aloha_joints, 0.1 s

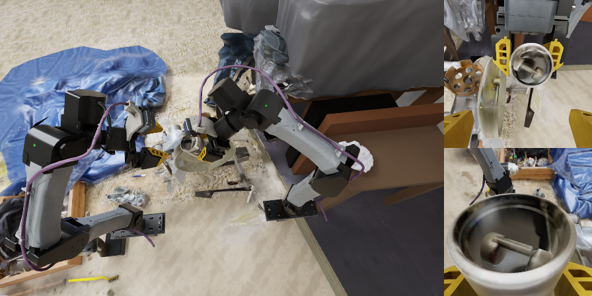R joints 53 85 103 -70 -35 -34, 133 17 550, -13 75 -64, 99 17 -1, 55. L joints -30 66 103 -82 41 29, 129 111 612, 14 -83 -54, -98 -20 7, 80. Camera -173 -31 1107, 47 -3 -88, -11 -99 -2
[-0.519, 1.148, 1.799, -1.438, 0.715, 0.503, 0.86, 0.918, 1.479, 1.798, -1.214, -0.604, -0.598, 0.59]

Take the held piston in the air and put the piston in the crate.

[-0.573, 1.094, 1.766, -1.343, 0.696, 0.457, 0.86, 0.919, 1.485, 1.798, -1.210, -0.605, -0.594, 0.15]
